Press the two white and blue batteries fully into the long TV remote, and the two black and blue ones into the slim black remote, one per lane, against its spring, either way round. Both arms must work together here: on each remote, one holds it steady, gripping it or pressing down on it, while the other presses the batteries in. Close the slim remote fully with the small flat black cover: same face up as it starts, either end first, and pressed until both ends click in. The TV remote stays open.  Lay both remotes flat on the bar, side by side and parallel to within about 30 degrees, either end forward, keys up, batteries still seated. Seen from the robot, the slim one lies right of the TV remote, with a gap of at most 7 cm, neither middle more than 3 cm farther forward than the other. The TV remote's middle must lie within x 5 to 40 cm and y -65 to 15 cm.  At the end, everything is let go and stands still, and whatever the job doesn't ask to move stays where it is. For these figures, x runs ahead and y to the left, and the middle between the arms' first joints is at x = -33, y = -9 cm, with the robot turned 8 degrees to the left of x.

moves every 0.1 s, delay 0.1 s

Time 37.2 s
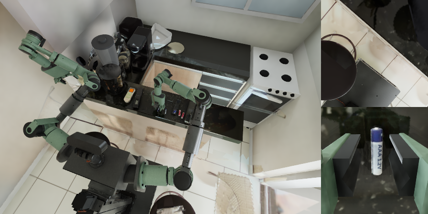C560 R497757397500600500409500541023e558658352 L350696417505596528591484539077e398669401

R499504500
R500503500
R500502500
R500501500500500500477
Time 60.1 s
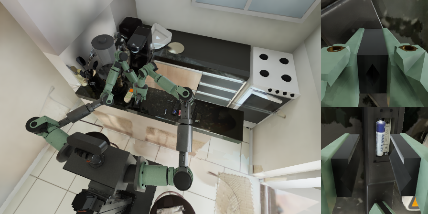C560 R462745410482598508402481510025e540660356 L458755442536590477575457451000e405715398

R621512463495501487500e577485472
R609512456494501489500e569489469
R570508466495501494500e545494476
R527503487498501498500e518498490
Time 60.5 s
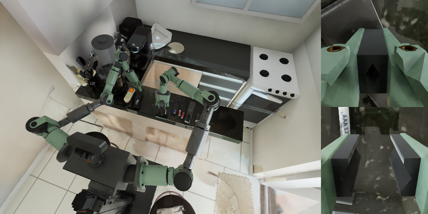C560 R508750395499600501401499511025e566655347 L458755442536590477575457451000e405715398

R504500498
hold
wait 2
R500505504500501500500
R500510507500502500500
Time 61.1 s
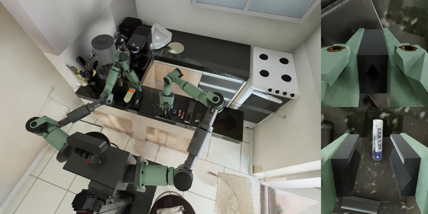C560 R512751393500600499401501511025e570655345 L458755442536590477575457451000e405715398

R501512507500503500500
R501507505
R500508503
R500511503
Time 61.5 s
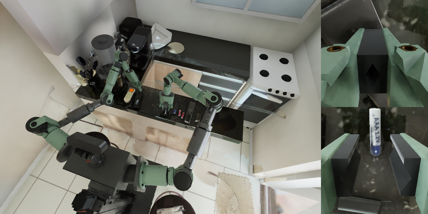C560 R512754396500600500401500514025e569657347 L458755442536590477575457451000e405715398

R500510501
R500509499
R500507500
R500505500
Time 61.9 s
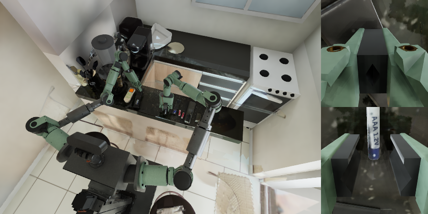C560 R512758396500600500401500514025e569659348 L458755442536590477575457451000e405715398

R500503500
R500502500
R500501500500500500475
R500500500500500500475
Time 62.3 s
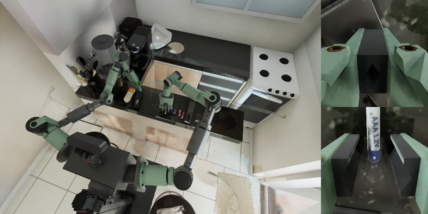C560 R512759396500600500401500514020e569659348 L458755442536590477575457451000e405715398

R500500500500500500486
R500500500500500499492
R500500500500500499492
R500500500500500500492
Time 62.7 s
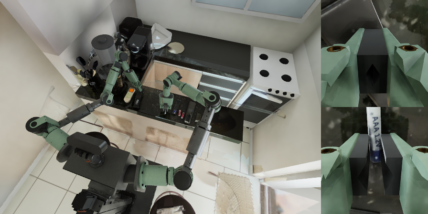C560 R511759396500600500401500514009e569659348 L458755442536590477575457451000e405715398

R500490500
R499481500
R492478503
R485477507
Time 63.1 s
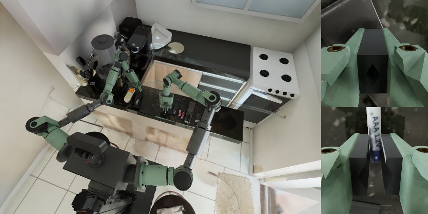C560 R511755397501600500401501514009e568657348 L458755442536590477575457451000e405715398

R490482505
R497487501
R499493499
R500498500
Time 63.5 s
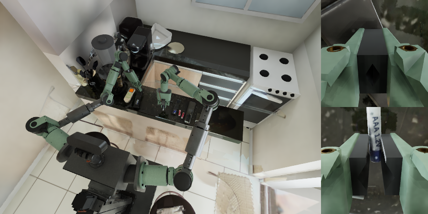C560 R507748398500600500401500514009e564655348 L458755442536590477575457451000e405715398

hold
hold
R493500503e494500502
R474498512504500499492e477498508
R450497521508499498492e457496513
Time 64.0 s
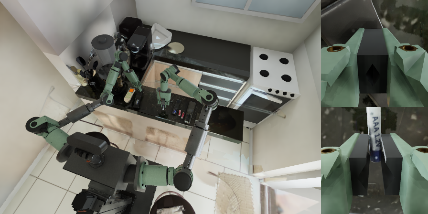C560 R506748400501600501401501515009e561654349 L458755442536590477575457451000e405715398

R429496525510498497492e438495516
R417497523512498497492e427497513
R413499516512498498492e426499508
R418501508510498499492e431501502
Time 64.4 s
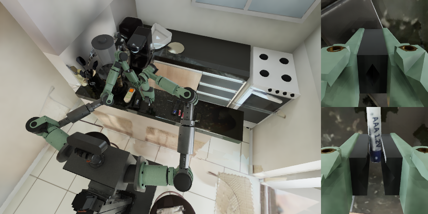C560 R475746409504599517401502514009e537653354 L458755442536590477575457451000e405715398

R433502502508498500492e444502498
R458502499505498500492e466502498
R485501500e486501499
R498501500
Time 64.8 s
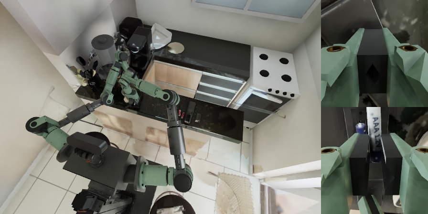C560 R450747410503596526401500511009e516654353 L458755442536590477575457451000e405715398

hold
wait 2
R501502506
R502506511
R502507511
